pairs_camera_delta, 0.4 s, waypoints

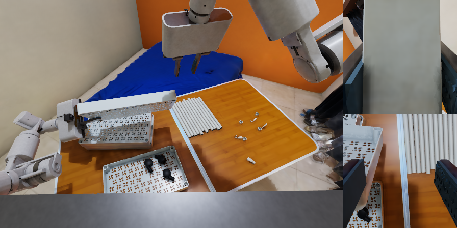R 46 -143 492, -8 40 91, 96 -22 18, 50. L -282 -4 557, 92 -22 -34, 18 97 -13, 35. Base. Camera 668, 0 -64 -77

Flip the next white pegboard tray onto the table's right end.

R: position x=+0 y=+0 z=+0 rotation rx=+0.1 ry=+0.0 rz=+0.1 | L: position x=+28 y=+6 z=-9 rotation rx=+19.5 ry=-5.0 rz=+1.8 grip=-35 | base forward=+0 left=+0 turn_left=+0.0
